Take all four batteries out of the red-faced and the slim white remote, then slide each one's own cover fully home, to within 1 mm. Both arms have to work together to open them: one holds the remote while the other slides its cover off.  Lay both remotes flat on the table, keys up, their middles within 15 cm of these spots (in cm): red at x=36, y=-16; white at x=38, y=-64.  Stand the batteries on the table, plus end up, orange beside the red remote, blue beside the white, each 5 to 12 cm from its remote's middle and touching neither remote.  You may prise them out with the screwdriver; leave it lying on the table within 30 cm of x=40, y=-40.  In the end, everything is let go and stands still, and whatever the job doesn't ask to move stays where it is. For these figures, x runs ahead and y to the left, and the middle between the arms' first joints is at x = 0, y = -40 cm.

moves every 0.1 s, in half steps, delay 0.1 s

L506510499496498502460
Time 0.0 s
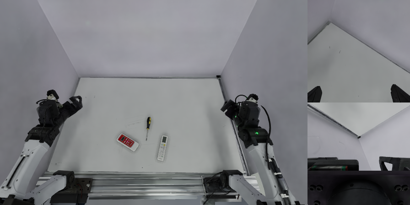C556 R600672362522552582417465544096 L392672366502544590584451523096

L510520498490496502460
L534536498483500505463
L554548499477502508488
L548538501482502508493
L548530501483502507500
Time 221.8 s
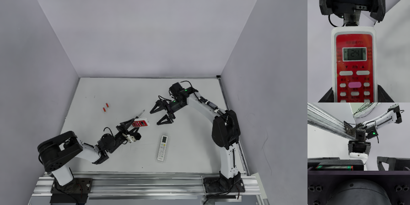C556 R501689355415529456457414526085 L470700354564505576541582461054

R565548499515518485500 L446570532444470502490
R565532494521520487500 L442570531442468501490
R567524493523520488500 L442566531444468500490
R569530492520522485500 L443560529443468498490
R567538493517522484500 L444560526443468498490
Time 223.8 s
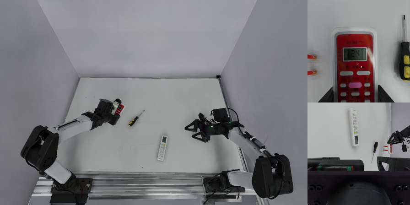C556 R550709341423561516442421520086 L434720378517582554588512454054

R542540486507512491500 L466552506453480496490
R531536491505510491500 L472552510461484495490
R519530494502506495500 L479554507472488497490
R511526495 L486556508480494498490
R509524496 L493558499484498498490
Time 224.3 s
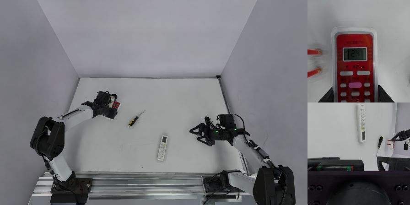C556 R555712340426563523440422520086 L428724384514589544593503464054

R507524497 L497558499488500498490
R507524497 L500554496491500499490
R505524496 L499556492491502499490
R505520496 L496560484487502501490
R502512499 L492566477486502502490
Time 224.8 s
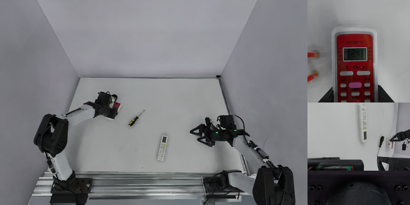C556 R556714339426564523440423521086 L429728387515589544593502464054

R502506504 L493568473484502503490
R501504502 L492566471484502503490
R500504500 L492560475486502502490
R501504497 L492556475486502502490
L493550475486502502520
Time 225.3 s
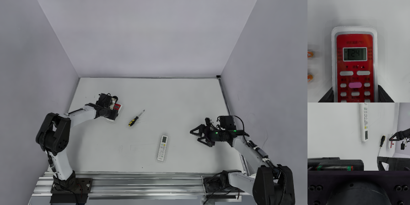C556 R556714340427564524440423521086 L428732386514589543593502464054

L493548473486502502520
L490542465482502503519
L486540456480502504500
L480524443476502506500
L477510431475502507500
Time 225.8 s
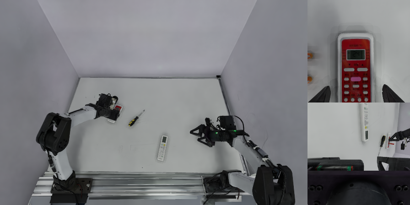C556 R556714340427564524440423521086 L428733386514589543593502464072

L476486430478502505500
L479468435482502503500
L482466442486502502500
L482490449484502503500
L484502452484502503500
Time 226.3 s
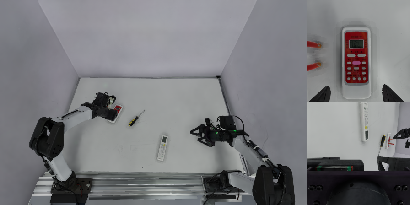C556 R556714340427564524440423521086 L427723381514589543593502464072

L486508456484502503500
L486504458484502503500
L487502460486502502500
L489502463486502502500
L490506465486502502500
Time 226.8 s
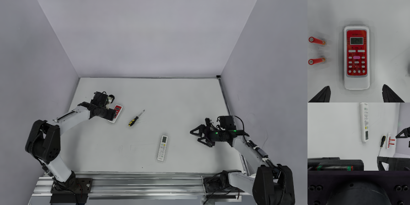C556 R556715340427564523439423521086 L426720380514589543593502464072

L490506467486502502500
L490504467487502501500
L491502469487502501500
L493504473487502501500
L493510473487502501500
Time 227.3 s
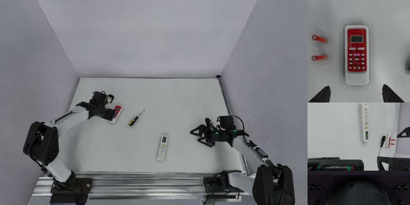C556 R556715339427564523439423521086 L426718378514589542593502464072

L493514475487502501500
L494514476487502501500
L494514476487502501500
L494514476487502501500
L493512479489502500500
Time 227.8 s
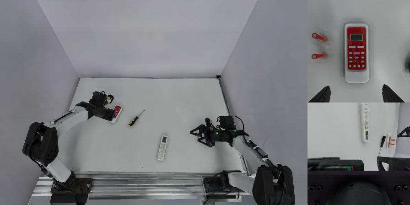C556 R556715339427564523439423521086 L425718377514590540593502464072

L496510484492502501500
L496506491
L499504494
hold
hold
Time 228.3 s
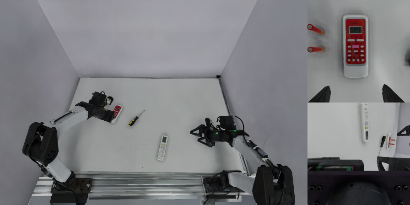C556 R556715339427564523439423521086 L425719375514592537593500464072

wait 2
L507502495500494500496
L511502489498488501500
L532502473498484501500
L553502456496480502500
L568504445495480504500
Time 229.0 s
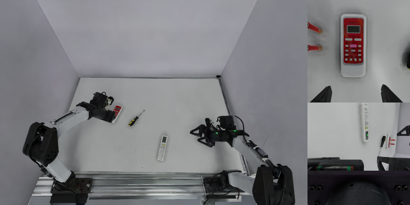C556 R556715339427564523439423521086 L429719373514592537594499466069

L568506440495480504500
L558508443494478507500
L555506446496478506500
L557504450497480508500
L561502454499482507500
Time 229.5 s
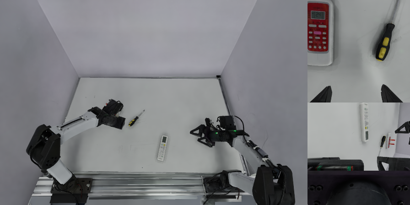C556 R556715339427564523439423521086 L444720360512593533595499470069

L565500459501484506500
L568504460499484507500
L566512457498484510500
L565514455498484510500
L565514455498484510500
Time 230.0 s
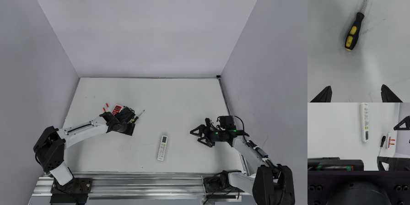C556 R556715339427564523439423521086 L459718350511594532596499471069

L562512456500484511500
L562512456500484511500
L561514454499486513500
L558514453499486513500
L560514453499486513500
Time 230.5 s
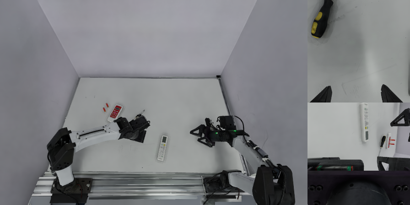C556 R556715339427564523439423521086 L475718340509595530596500473069

L558514452501486513500
L556514452501488513500
L557514456503490512500
L558514458503490512500
L559514460505492511500
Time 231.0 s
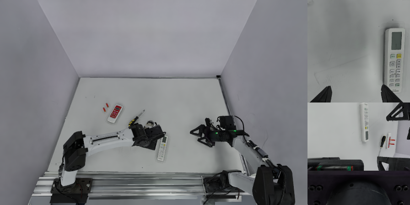C556 R556715339427564523439423521086 L489717330508596529597500474069

L538516473505492511500
L532516478507494510500
L526516485506494508500
L532514488508496508500
L530516489507498506500
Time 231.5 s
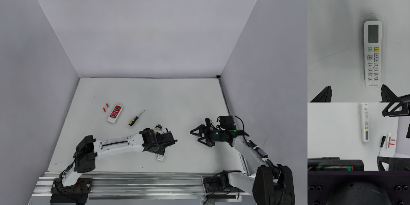C556 R556715339427564523439423521086 L499717325509595528597499474069

L524518490508498508500
L517520493508496508500
L510518498508496508500
L507520497508496508500
L507518497508496508500
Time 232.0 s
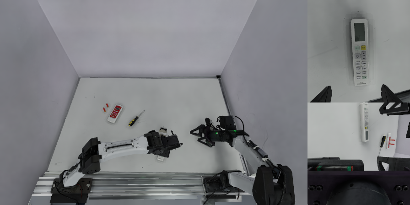C556 R556715339427564523440423521086 L504717322510595528596498472069

L512518497507496506500
L515518494507496506500
L509520496508496508500
L504520498506496508500
L497522503506494508500
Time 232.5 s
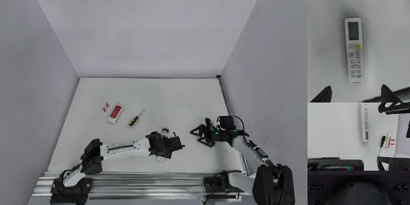C556 R556715339427564523440423521086 L507717321511595529596497472069

L495520504506494508500
L496520506508494508500
L496520506508496508500
L497518503506496508500
L498512501504498505500
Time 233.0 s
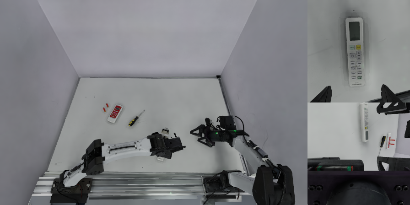C556 R556715339427564523440423521086 L506719321508595530596500474069

hold
L498496501
L498496501
L498496501
hold
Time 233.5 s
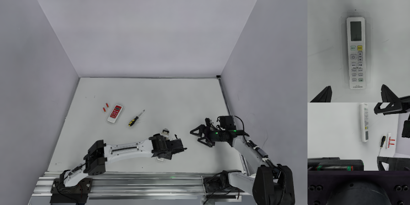C556 R556715339427564523440423521086 L506720321506595532597502474069

hold
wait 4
L500496500
L500494500
L503492501
L503492501
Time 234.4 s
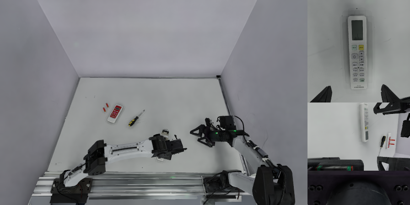C556 R556715339427564523440423521086 L506721321505595531597503474069

L504490500
L504490500
L504492500
L503496501
hold
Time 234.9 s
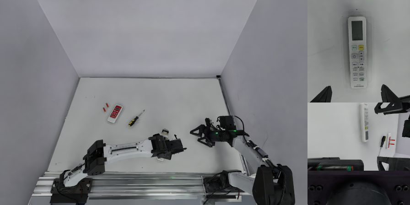C556 R556715339427564523440423521086 L506719321506595532597502474069

hold
hold
hold
L505506502499500498483
L511512506500500496483
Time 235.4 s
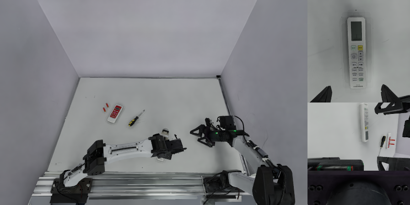C556 R556715339427564523440423521086 L506719321507595532597502474063

L515526511500498496489
L519540514500498496500
L512556517
L504574520499496503500
L496582521497498508500
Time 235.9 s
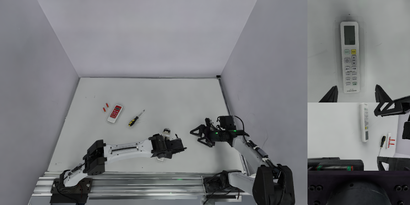C556 R556715339427564523440423521086 L509721323512594533597497475053

L495580519498498510500
L497574512498500510500
L492578508497500512500
L490576507497502512500
L491572508497502512500
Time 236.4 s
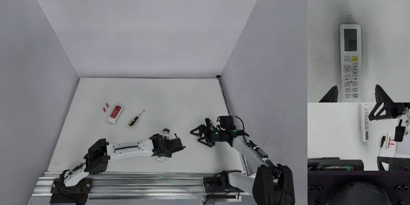C556 R556715339427564523440423521086 L510726325512594533597496476052

L488568507497502512500
L491566508497500512500
L490568507497502512500
L490570507497502512500
L490566507497502512500
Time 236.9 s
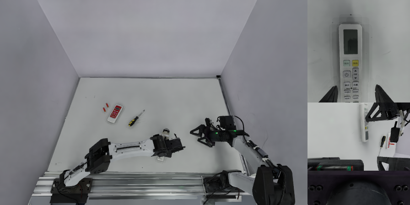C556 R556715339427564523440423521086 L510729326511594533597497476052

L488564507497502512500
L487560505497502512500
L488556503497502512500
L487554501497502512500
L487554501497500512500
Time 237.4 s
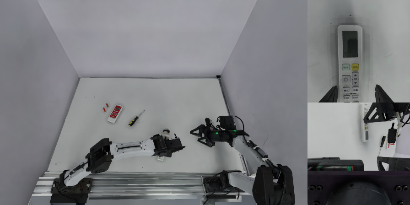C556 R556715339427564523440423521086 L510731327511594534597497476052

L487554501497500512500
L487552501497502512500
L487546501496502510500
L492526501498500505500
L496506502
hold
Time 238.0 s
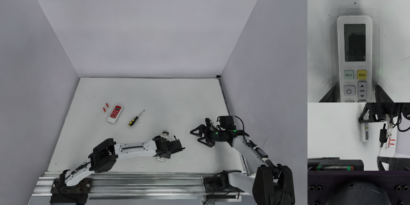C556 R556715339427564523440423521086 L508738327506595532597502476052

L501496497
L501496497
L501496497
L501494497500500500460
L501494497500500500460
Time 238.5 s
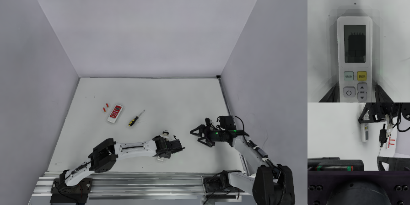C556 R556715339427564523440423521086 L508738327506594532597502476039

L501494497500500500462
L499494498500500500466
L499494498500500500466
L499496498500500500466
L499494498
L500494500
L500496500
L500496500
L500496500
L500496500
L500496500
L500496500
L500496500
L501496502
L503496501
L502496499
L502496499
L503496501
L501496502
L501496502
L503496501
L502496499
L502496499
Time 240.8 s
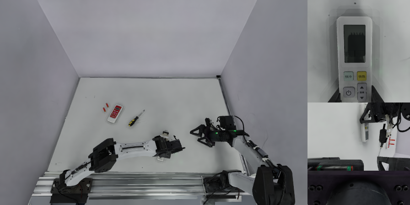C556 R556715339427564523440423521086 L508738327506595532597502476035

hold
hold
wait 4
R500500500502500499483 L503494501
R498500501500500500483 L503490501
R500500500500500500488 L505478502500500496490
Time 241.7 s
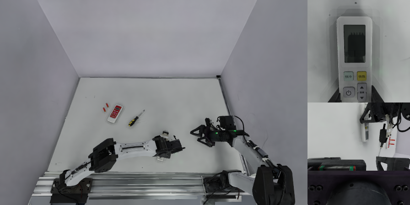C556 R556715339427564523440423521070 L507738327505595532597503476035

L508468503502500490490
L512454503503500488490
L515444504504502485490
R497498499 L515440509509502485490
R495498498496498502500 L514444512512504486490
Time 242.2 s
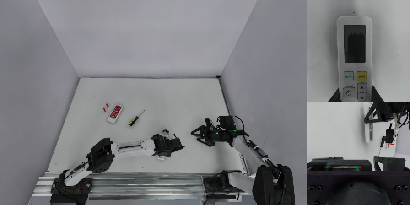C556 R556715339427564523440423521069 L509730327511594533597497476036

R483492490489496505500 L511448515521510489490
R471484484479492507500 L507448521529514492490
R455472480472486512500 L496450526540518496490
R442456481467482514500 L493450525549522499490
R435448484468480516500 L488454518554526503490
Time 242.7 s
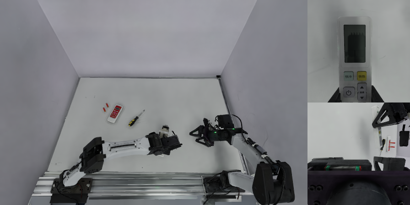C556 R552713338424564514441424525069 L507721329517589542595497470036

R433446481465480515500 L485454515559528505490
R430448480465480515500 L485452515559528505490
R432446479465480515500 L480452515559528505490
R432446479465480515500 L478450516559526505490
R432446479465480515500 L479450513561526505490
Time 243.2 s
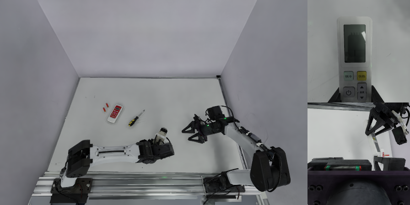C556 R540705337419558493443423530069 L500714329521577561588512454036

R432444479463478516500 L481448512561526505490
R433444476463478516500 L482446510561526505490
R435444475462478514500 L481444510561526505490
R436444473462480514500 L480440509561524505490
R434442472462480514500 L479438507560524503490
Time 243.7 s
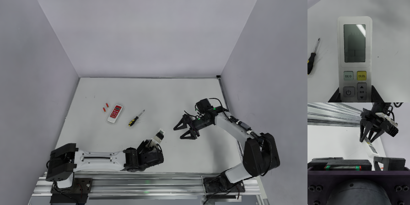C556 R527698337417549474445424534069 L493707328530559575576532444036

R434440472461480515500 L478436505560522503490
R434440474460478513500 L475438502560522503490
R433438474460478513500 L474440500557522502490
R432444479464478513500 L468450496554520503490
R437448479471480513500 L467456494549518503490
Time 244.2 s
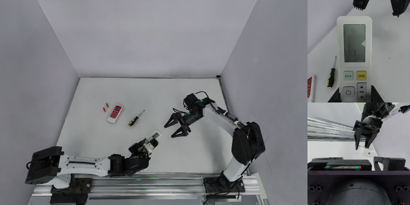C556 R514690336418537456445427540069 L486700327541539582563553443036

R453458481478484509500 L477464497539512499490
R462464482482488508500 L479470496532510499490
R467466484483490507500 L479476496530510498490
R468468486485490506500 L473484494527508502490
R472474486487490505500 L481486495522506500490
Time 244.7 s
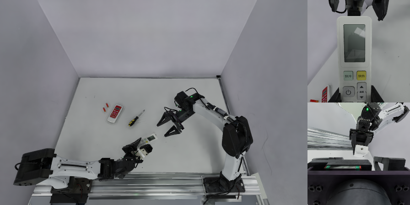C556 R507686336420529447445427542069 L480698326547527584555566448036

R480478484489492505500 L487484495518506497490
R487480484489494505500 L487486495517506495490
R487478484491494504500 L482492494516506497490
R485478485491494504500 L484492494516506497490
R487480486493494503500 L491492495512504497490
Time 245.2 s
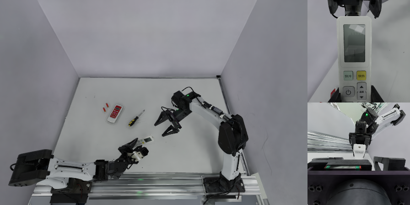C556 R504685335421527445445428543069 L476696325550521584551572452036

R491482484493496503500 L493490494511504495490
R494484485493496503500 L493490494511506495490
R495484487493496503500 L493494494510506493490
R495484487493496503500 L498494494508504494490
R493486490494498501500 L503494497506504493490
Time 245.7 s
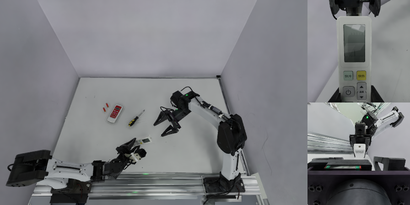C556 R504684335422525443446428543069 L474695325551518584549574455036

R496490491 L505496496504502494490
R498494496 L505498496501502493490
R500496500 L503500497501502493490
L503500497501502493490
L503502497
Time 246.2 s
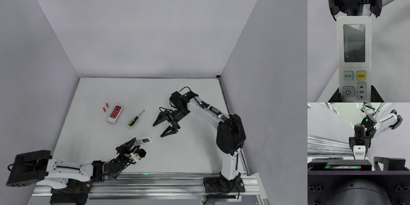C556 R503684333422524442445429544069 L474694325551516584550574455036

L505502496
L506504498
L504504498
hold
hold
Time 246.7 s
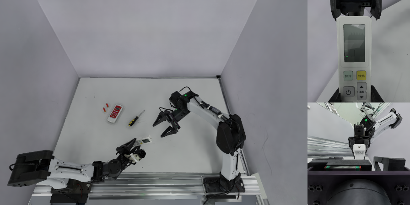C556 R503684333422524442445430545069 L475694324552514584551573455036

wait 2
R490498507505502502500
R479500511506504504500
R462500508507506506500
R448500496507506506500
R450506474503502503500
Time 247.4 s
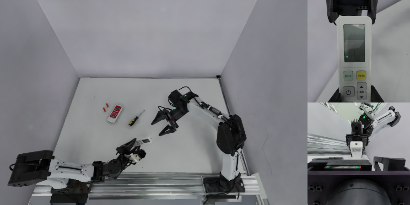C556 R499684335420524444447428545069 L475694324553514584551573455036

R455506465
R464510466500500500500
R476512480
R481514486
R484516487503502497500
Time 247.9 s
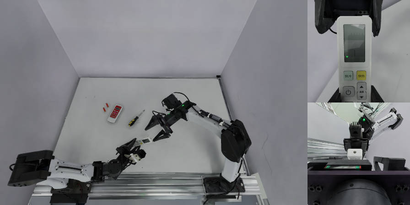C556 R493684328421522443447428545069 L475695324553514584551573455036

R488518483
R488516481503500497500
R490518482
R493518488
R491518489505502496500
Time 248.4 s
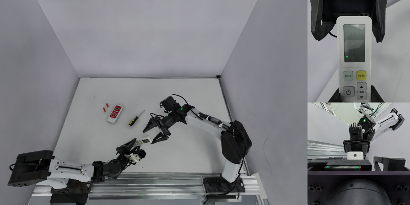C556 R491685325422521441446429546069 L475695324552515584551573455036

R489516489506502498500
R492516491506502498500
R495516493505502496500
R497514497505502496500
R500514500507502497500
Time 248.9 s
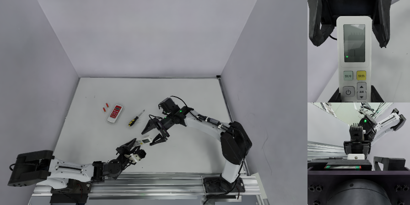C556 R489686324422521441446429546069 L475695324552515584551573455036

R500512500507502497500
R499512498505502496500
R499512498506502498500
R499510498
R501506497
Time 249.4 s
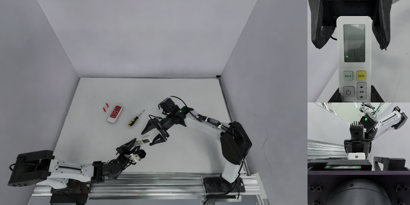C556 R489687324422523442445430545069 L475695324552515584551573455036

hold
hold
hold
R500500500501500502460
R500500500500500500460
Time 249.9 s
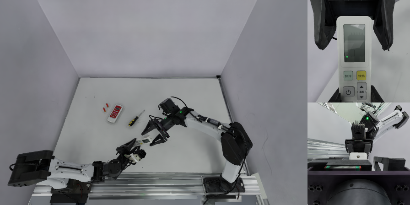C556 R489687323422524442446429544055 L475695324552515584551573455036

R500500500500500500460
R500498500498500501466
R500498500498500501466
R500498500498500501466
hold
